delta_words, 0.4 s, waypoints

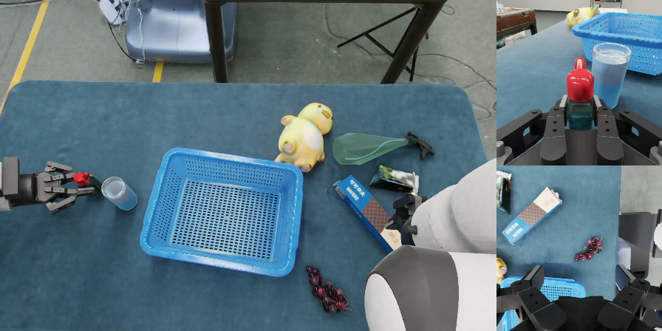R 227 551 85, -1 100 0, -6 0 -100, 85. L -415 794 299, 89 39 25, 28 -1 -96, 27. Camera 858, -1 92 40, 100 1 0

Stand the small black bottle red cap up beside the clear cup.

L left 1 down 2 away 3 tipaway 1 close 27
